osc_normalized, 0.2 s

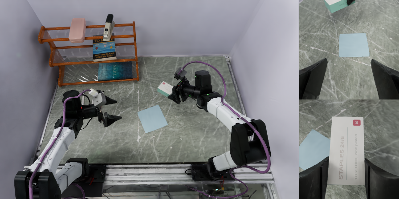R 371 -127 156, 52 72 -47, 81 -59 -2, 54. L 251 146 203, 34 -92 -18, -94 -34 -3, 83. Camera -135 4 952, 50 -1 -86, -1 -100 1

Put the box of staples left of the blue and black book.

[-0.081, 0.173, 0.028, 0.003, 0.001, 0.227, 0.71, -0.005, -0.005, -0.002, 0.010, 0.009, -0.014, -0.83]
